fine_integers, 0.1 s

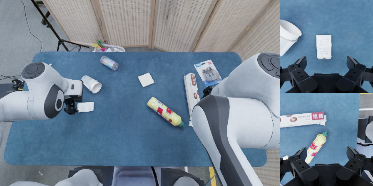R 322 -244 302, -2 0 -100, -100 -3 2, 85. L 384 321 133, 2 -1 -100, -99 -13 -2, 85. Camera 169 -13 856, 37 3 -93, 7 -100 0
32214,-24406,30212,22481,-21827,-236,8495,38353,32059,13319,-23626,20652,-307,8468

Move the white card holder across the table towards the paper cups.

32212,-24406,30210,22480,-21827,-237,8495,37056,32201,13629,-23760,20498,-14,8464
